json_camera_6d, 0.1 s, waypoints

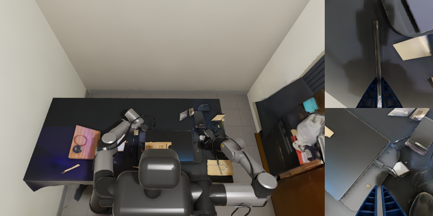R 294 239 1306, -35 9 93, 76 -56 34, 6. L -229 129 1498, -14 22 96, -42 87 -26, 5. Camera 1402, 0 -51 -86
{"right": {"position": [0.294, 0.239, 1.306], "rotation": [-0.552, -0.824, -0.131, 0.757, -0.560, 0.336], "gripper": 0.006}, "left": {"position": [-0.229, 0.129, 1.498], "rotation": [0.896, 0.442, 0.030, -0.420, 0.869, -0.262], "gripper": 0.005}}

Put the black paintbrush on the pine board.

{"right": {"position": [0.295, 0.239, 1.306], "rotation": [-0.558, -0.820, -0.127, 0.755, -0.565, 0.333], "gripper": 0.006}, "left": {"position": [-0.231, 0.128, 1.496], "rotation": [0.897, 0.442, 0.033, -0.419, 0.870, -0.261], "gripper": 0.000}}
